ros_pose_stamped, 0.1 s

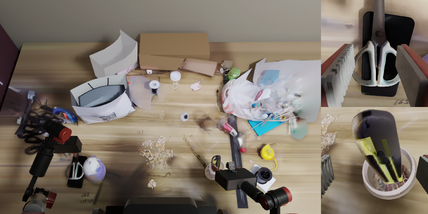R 302 -265 172, 62 32 -72, 16 -95 -28, 64. L 384 444 96, -7 1 -100, 3 -100 -1, 33. Camera -25 -7 1328, 48 1 -88, 0 -100 -1
right_pose: {position: {x: 0.3025, y: -0.2652, z: 0.1721}, orientation: {x: -0.926, y: -0.029, z: -0.339, w: 0.161}}
right_gripper: {position: 0.0642}
left_pose: {position: {x: 0.3841, y: 0.4440, z: 0.0962}, orientation: {x: -0.999, y: -0.017, z: 0.036, w: 0.004}}
left_gripper: {position: 0.0333}

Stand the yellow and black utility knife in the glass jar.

right_pose: {position: {x: 0.2745, y: -0.2798, z: 0.2032}, orientation: {x: -0.926, y: -0.028, z: -0.339, w: 0.161}}
right_gripper: {position: 0.0689}
left_pose: {position: {x: 0.3839, y: 0.4440, z: 0.0960}, orientation: {x: -0.999, y: -0.017, z: 0.036, w: 0.004}}
left_gripper: {position: 0.0343}
